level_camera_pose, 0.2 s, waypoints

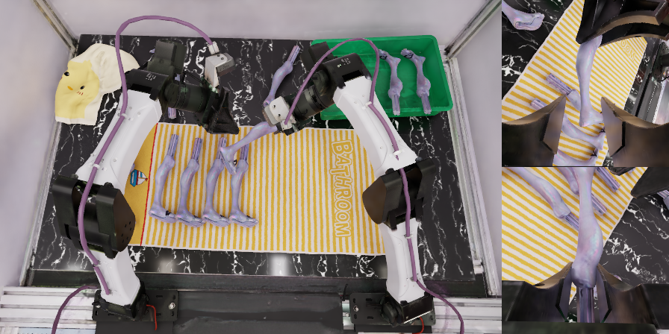R 63 779 357, -73 64 -22, -49 -27 83, 30. L -41 738 345, 83 55 7, 41 -54 -73, 49. Camera 911, 1 95 31, 100 -1 0
R516695339427564478451473583030 L490685336583555507541446427049

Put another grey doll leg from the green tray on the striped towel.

R514694334424558470451478584000 L492686334586552501537440429050
